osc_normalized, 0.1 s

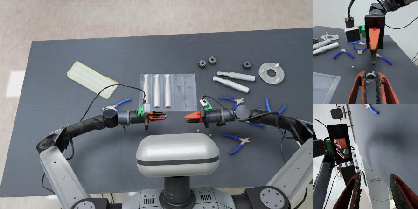R 372 -104 160, 7 94 -34, -18 -32 -93, 31. L 392 8 174, -3 -100 -4, -100 3 7, 10. Camera 28 43 1165, 39 -1 -92, -7 -100 -2

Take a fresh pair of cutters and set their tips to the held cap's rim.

[-0.038, -0.110, -0.022, -0.129, 0.050, -0.047, 0.22, -0.003, 0.018, 0.001, 0.081, 0.099, 0.008, 1.00]
